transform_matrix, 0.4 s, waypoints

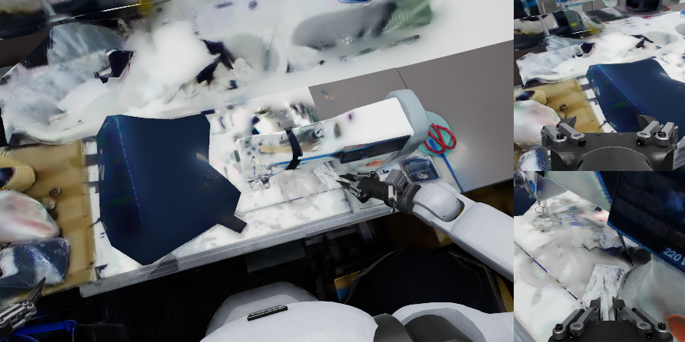R 396 -323 29, 60 40 -69, 65 -75 13, 18. L 300 462 257, 77 -28 -57, -36 -93 -3, 90. Camera 130 10 966, 35 -10 -93, -26 -97 0
right matrix: 0.468 0.645 0.604 0.396 0.520 -0.753 0.403 -0.323 0.715 0.125 -0.688 0.029; gripper: 0.018
left matrix: 0.525 -0.358 0.772 0.300 -0.231 -0.933 -0.276 0.462 0.819 -0.033 -0.573 0.257; gripper: 0.090

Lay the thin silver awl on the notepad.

right matrix: 0.471 0.646 0.601 0.396 0.520 -0.754 0.402 -0.323 0.713 0.123 -0.690 0.015
